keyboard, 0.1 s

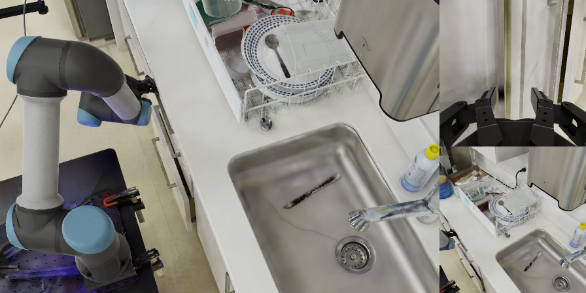R -230 1538 1093, 61 76 22, -71 65 -27, 46. Camera 1419, 0 86 50, 100 0 0

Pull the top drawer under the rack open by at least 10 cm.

> a2 s1 x1
